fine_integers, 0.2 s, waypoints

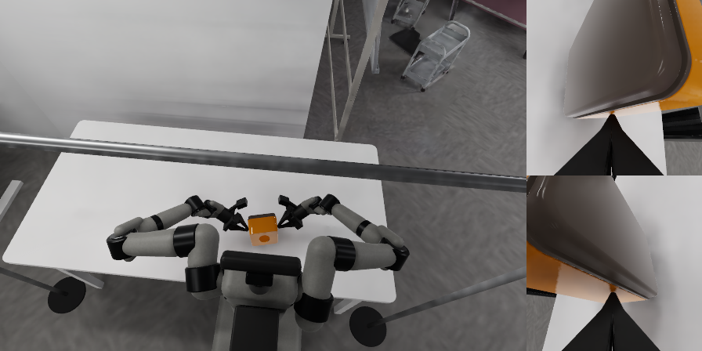R 302 -57 104, -39 72 -57, 86 8 -50, 0. L 276 81 105, -25 -81 -54, -85 -9 52, 0. Camera -191 -10 1275, 53 3 -85, 9 -100 2
30230,-5680,10423,-16543,-14237,-2409,0,27551,8122,10536,17784,-12235,3571,0

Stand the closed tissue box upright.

28665,-2202,10975,-16035,-11766,-29,0,27515,9297,10708,16956,-10484,1068,0
